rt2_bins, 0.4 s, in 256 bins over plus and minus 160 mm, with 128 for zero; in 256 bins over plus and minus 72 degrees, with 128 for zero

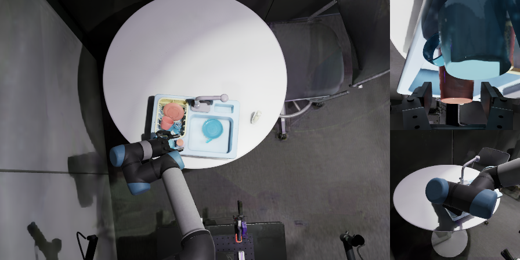R 561 153 154, 20 -76 -62, 96 26 -1, 47. Camera 413 88 1475, 15 -1 -99, -5 -100 0

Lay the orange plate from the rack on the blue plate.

0 126 135 142 128 128 128 112
